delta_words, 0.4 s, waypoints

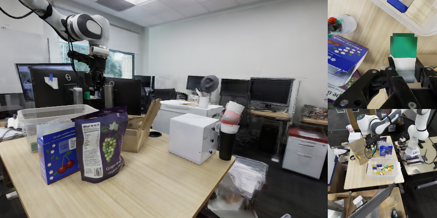R -321 99 749, -6 99 -16, 22 17 96, 33. Camera 351, 1 21 98, 100 -4 0

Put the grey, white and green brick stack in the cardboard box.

R right 151 down 35 away 1 tipnear 7 ccw 4 close 33
